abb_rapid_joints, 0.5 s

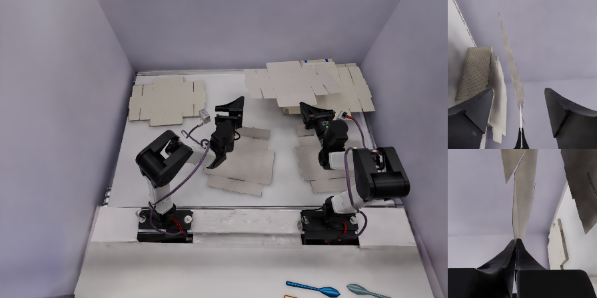R joints 4 86 22 66 -6 91, 397 -223 196, 98 18 0, 0 2 -100, 2. L joints -46 104 42 64 -40 -88, 395 21 204, 100 -9 3, -3 -1 100, 67. Camera -195 47 964, 46 4 -88, 1 -100 -4
T_ROB_R: MoveAbsJ [4.1,86.5,21.6,65.6,-6.4,91.4], vmax, fine, tool0;
T_ROB_R: g_MoveTo 1.6;
T_ROB_L: MoveAbsJ [-45.7,103.6,42.3,63.5,-40.2,-87.6], vmax, fine, tool0;
T_ROB_L: g_MoveTo 66.7;

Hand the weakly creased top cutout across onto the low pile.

T_ROB_R: MoveAbsJ [30.3,98.7,35.1,65.7,23.5,89.3], vmax, fine, tool0;
T_ROB_R: g_MoveTo 0.0;
T_ROB_L: g_MoveTo 66.0;
